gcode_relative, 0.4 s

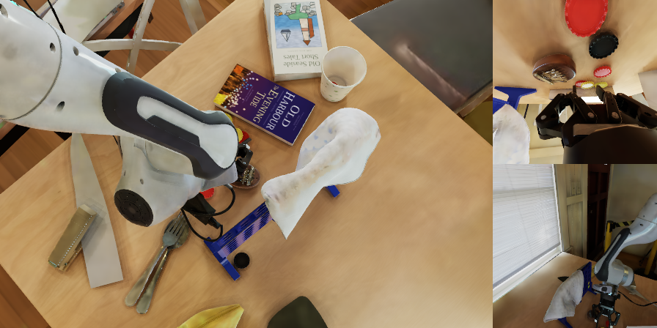R 476 174 23, -4 70 -71, -100 -5 1, 52. Camera 687 -45 941, -16 20 -97, 77 64 0

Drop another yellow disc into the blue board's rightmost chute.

G91 G1 X0.2 Y-0.3 Z-0.1 A0.0 B0.0 C0.0 S11.8
